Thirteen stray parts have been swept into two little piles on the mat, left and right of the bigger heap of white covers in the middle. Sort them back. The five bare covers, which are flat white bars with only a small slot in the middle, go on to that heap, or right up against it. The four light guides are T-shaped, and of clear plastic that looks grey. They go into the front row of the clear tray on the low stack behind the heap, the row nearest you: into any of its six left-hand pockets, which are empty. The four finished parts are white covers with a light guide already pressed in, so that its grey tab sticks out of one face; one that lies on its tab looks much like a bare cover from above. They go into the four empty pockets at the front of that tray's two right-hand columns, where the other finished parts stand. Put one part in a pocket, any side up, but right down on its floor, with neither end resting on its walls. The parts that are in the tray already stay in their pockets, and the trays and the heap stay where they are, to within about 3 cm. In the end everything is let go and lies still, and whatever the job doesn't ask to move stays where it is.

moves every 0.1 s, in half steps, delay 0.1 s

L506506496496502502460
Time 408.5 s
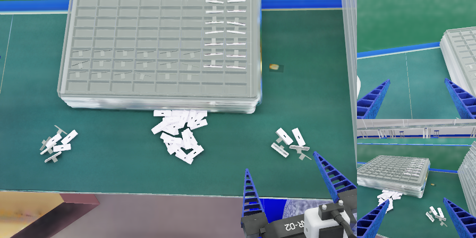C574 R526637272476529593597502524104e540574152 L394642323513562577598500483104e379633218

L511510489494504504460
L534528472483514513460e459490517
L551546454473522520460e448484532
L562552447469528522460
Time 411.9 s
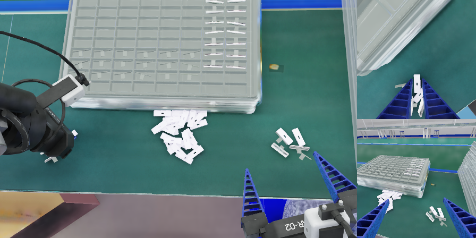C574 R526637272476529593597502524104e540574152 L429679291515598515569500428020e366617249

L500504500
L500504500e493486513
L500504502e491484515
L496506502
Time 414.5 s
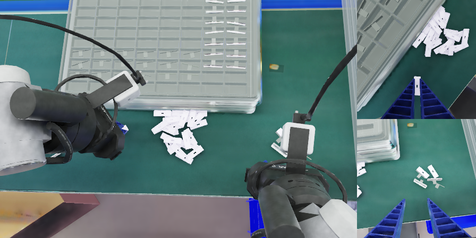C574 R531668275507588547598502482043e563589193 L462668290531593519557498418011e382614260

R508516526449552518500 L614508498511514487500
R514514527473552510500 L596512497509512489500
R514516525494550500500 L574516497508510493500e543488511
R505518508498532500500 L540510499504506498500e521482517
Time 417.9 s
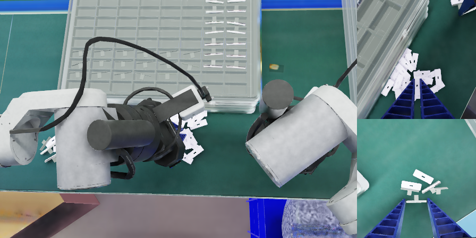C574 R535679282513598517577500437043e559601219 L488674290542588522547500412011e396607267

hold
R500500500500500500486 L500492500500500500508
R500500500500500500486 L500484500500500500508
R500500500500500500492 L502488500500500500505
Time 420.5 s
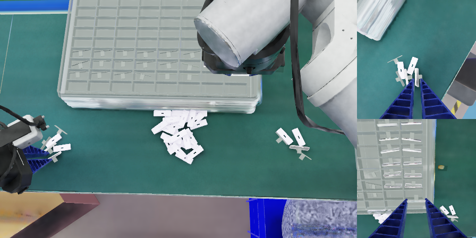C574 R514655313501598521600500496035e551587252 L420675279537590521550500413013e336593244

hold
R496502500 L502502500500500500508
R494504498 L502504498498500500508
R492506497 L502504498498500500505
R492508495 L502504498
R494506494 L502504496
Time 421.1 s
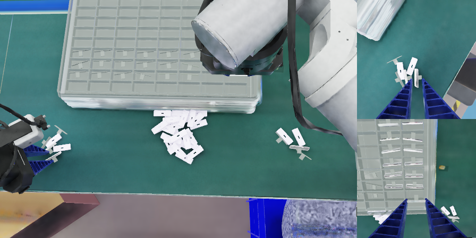C574 R513655313501598521600500496035e551588252 L420675279537590521550499413020e337593244

R496508496e506490500 L500506498
R498510500e506488500 L500508498
R502508500 L500508498
R502508500 L500508496
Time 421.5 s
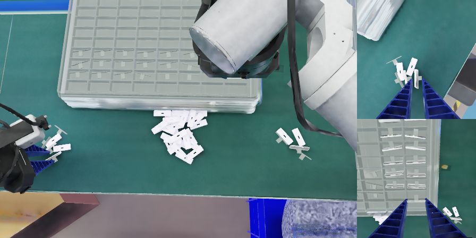C574 R512657313501598521600500497035e551587252 L420676279537590521550500413020e337594244

R502508500 L500506496
R502512498 L500506496
R500510498 L500506498
R500506498 L500506498
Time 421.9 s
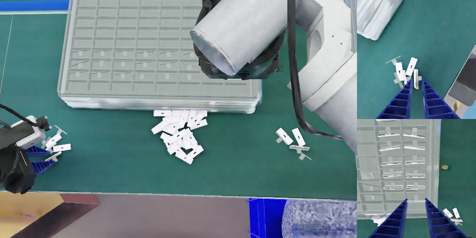C574 R513659313501598521600500497035e551587252 L420677278537590521550499413020e337594244

L500504498
hold
hold
hold
R500492500500500500514 L500502498500500500489
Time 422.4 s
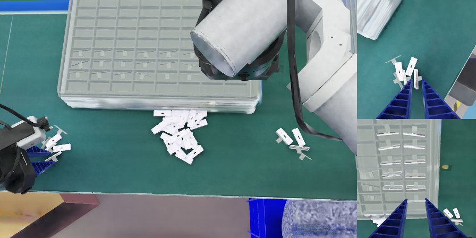C574 R513659313501598521600500497035e551587252 L420678278537591521550499413020e337594244

R500484500500500500508 L500500498500500500489
R500486502 L500500498500500500493
R500492502
hold
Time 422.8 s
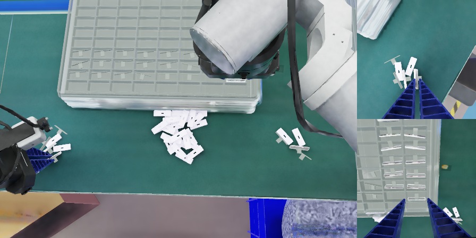C574 R513658313501598521600500497043e551587252 L420678278537591521550500413009e337594244

hold
hold
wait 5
L500498502500500500492
L500498502500500500492
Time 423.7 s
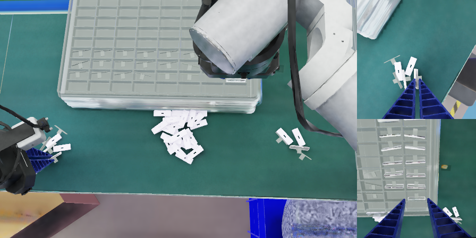C574 R513657313501598521600500497043e551587252 L420678278537590521550500413006e337594244

hold
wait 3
R502492500 L500490502
R502484498 L500482502
R513474489 L513462507502502500497
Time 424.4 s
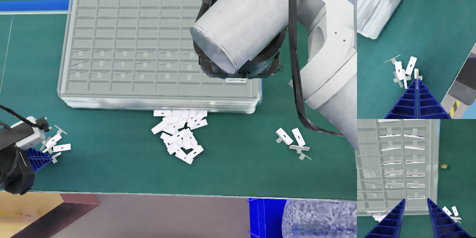C574 R513656313501598521600500497043e552586252 L420677278537591520550499413004e337594245

R522470476500502500500 L525450510502506500497
R538482465500504500500 L568442531506514500497
R543498457500504500500 L603442545508520499497
R549508452500506500500 L624440555510524497497
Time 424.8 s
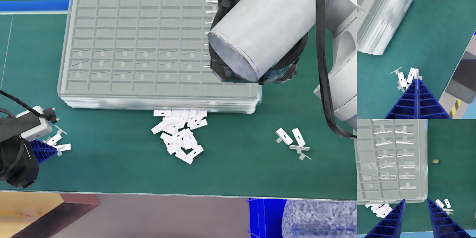C574 R519651307501598521600500495043e557582247 L429667282538591519544501410004e343593252

R547510451 L624442557512524499497
R547524451500504500500 L626442557512524499497e615510572
R547540453500506500500 L626444555510524501497e621500562
R547552451 L626456559510522499497
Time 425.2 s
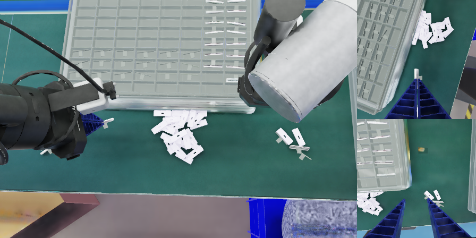C574 R528655298502598521600500491043e564578235 L455655292541589519526508404004e365595268

R547554451498504500500 L626466559510522499497
R546556449498506500500 L624490557510522499497
R549554450 L624506557510522499497
R541552457500504500500 L614516552508520501497
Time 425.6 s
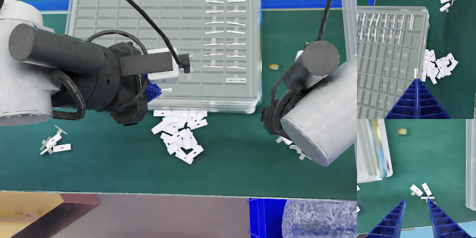C574 R537664290503598521599500488043e568576226 L479649303546587518511515402004e387593276

R534550466 L610516552508518501497
R519536479 L571512537506510502497
R509522489 L536508524504504502497
R502510500 L515506511
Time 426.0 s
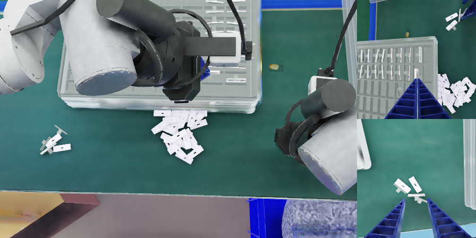C574 R544673283503598521599500486043e569575220 L501652312547586517497520402004e409589275

R500506498 L506502502
R500504498
R500504498
hold
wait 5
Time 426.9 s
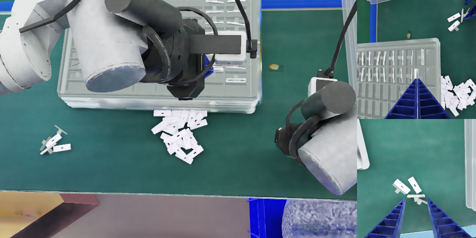C574 R544674283503598521599500486043e569576220 L502653313547587517497521402004e412588275

R500502500 L500504500
R500504500 L498508502
R500506500 L496510502
R500506500 L496508502
R500504500 L498508502e496488506
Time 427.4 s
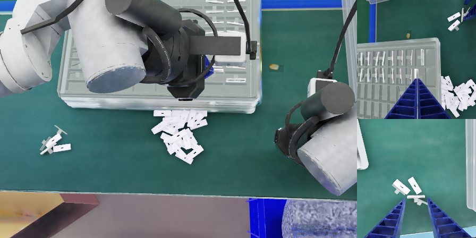C574 R544675283503598521599500486043e569576220 L502653313547586517496521402004e412588275

R500504500 L498512502e496486506
R500504500 L494510506
R498506500 L496510504
R500506500 L498510502
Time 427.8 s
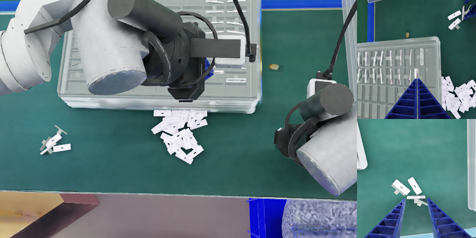C574 R544676283503598521599500486043e569577220 L502655313547586517496521402004e411587275

R500504500 L498512500
R500504500 L498512500
R500504500 L496512502e498492504
L498508502e498488504
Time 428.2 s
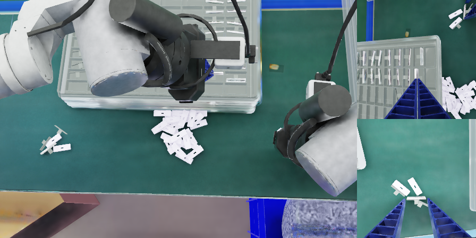C574 R544677283503598521599500486043e569578220 L502657313548586516496521402004e412588275

L494504506
L496502502
hold
hold
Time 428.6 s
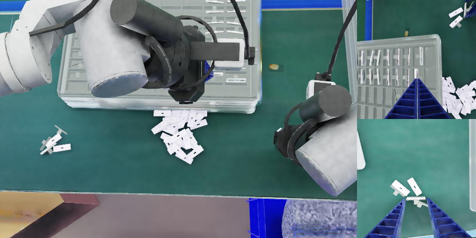C574 R544677283503598521599500486043e569578220 L502658313547586517496521402004e412586275

hold
R500500500500502500486 L498492502500500500514
R500500500500502500486 L500484502500500500507
R500500500500500500492 L502486500
R500500500500500500495 L502492500
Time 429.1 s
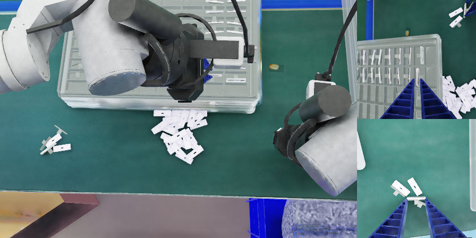C574 R544677283503598521599500485035e569578220 L502657313547587517496521402012e411586276

R500500500500500500495
R500500500500500500495
R500492500500500500505 L490490497498498500500
R498484502 L479482493498496500500
R487464511 L444478480494488500500
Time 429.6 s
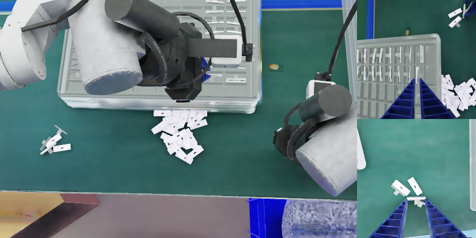C574 R544677283503598521599500485035e569577221 L500655313547587517497520402011e408585276

R475448522500498500500 L413476466492482501500
R462440537502494500500 L397488459490480503500
R455442543502494500500 L396498453490478503500
R447442544500494502500 L393504455490478503500
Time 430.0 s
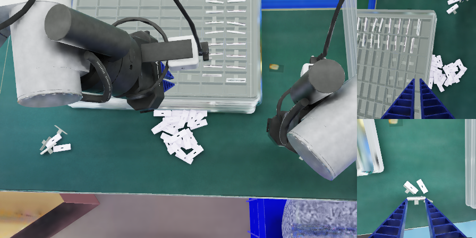C574 R540668286503598520599500486035e568575223 L484652308544588518510515402011e394584279

R449442544500494500500 L394506453490478501500
R451444546502494500500 L393522455492476501500
R449446544502494502500 L392538453492476503500e407534458
R451462544 L390550452490476503500e408538448
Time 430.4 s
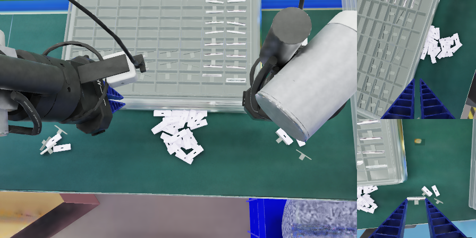C574 R528656295502598520600500491035e564578234 L458655299538590520530508405011e370586274

R451478544502496500500 L392552453490476501500
R453494541500494500500 L391554456492476501500
R453504541500494500500 L388554454492476501500
R462510535 L392554453490476503500
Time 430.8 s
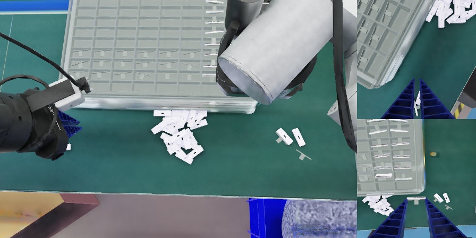C574 R518652304501598521600501494035e558582244 L435666291533592521547503412011e352591263

R468512526500496500500 L399550457492476503500
R485510515 L434534471494484500500e456504447
R494506504 L462520479496492500500e478506466
L488506495
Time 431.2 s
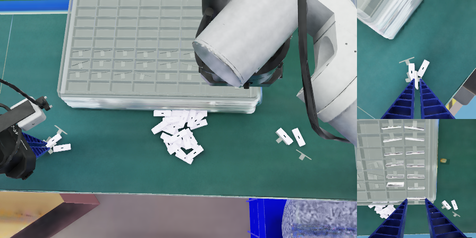C574 R513654308500598521600501496035e554585249 L418675284529593521559500419011e340591251

L496502498
hold
hold
R500504502 L500502502
R500508502 L500504502
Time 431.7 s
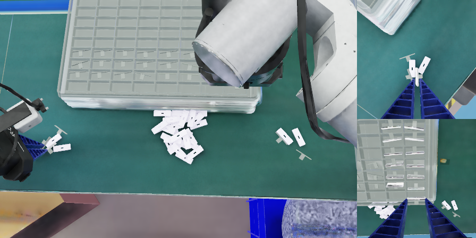C574 R513655309500598521600501497035e554585250 L417675283529593521560500420011e339591250

R500510500 L500506500
R500510498 L502506500
R500512498 L502508498
R500512498 L502508498
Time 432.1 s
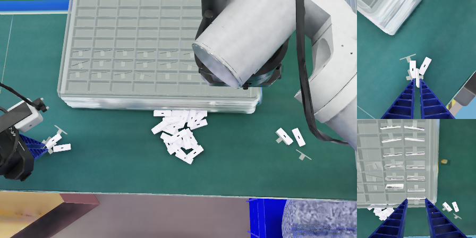C574 R512656309500598521600501497035e553586249 L417676283529593522560500420011e339591249

R500512498 L502508496
R500510498 L500508498
R502508498 L500506498
R502504498
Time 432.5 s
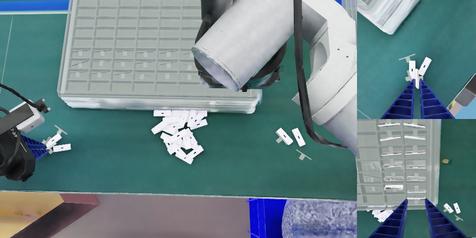C574 R512658309500598521600501497035e553587249 L417677283529593522560500420011e339592249

hold
hold
hold
R500494500500500498514 L500500500500500500489
R500484500500500498508 L500500500500500500489
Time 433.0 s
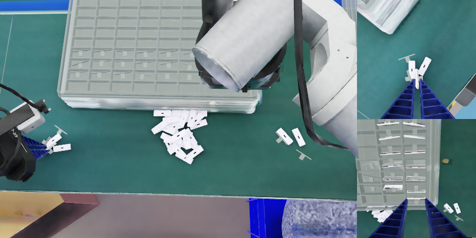C574 R513658309500598521600500496037e553587249 L417677283529593522560500420007e339592249

R498486500
R500494500
hold
hold
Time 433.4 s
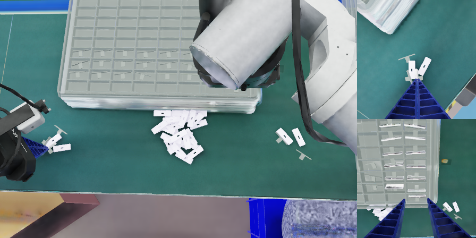C574 R512657309501598521600500497043e553586250 L417677283529593522560500420003e339592249

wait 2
R500496500 L500490500
R502494500 L500480500
R513488489500508500500 L513460507500502500498
R527482478500514500500 L525444510502506500498
R540488465498520500500 L570434525504516498498
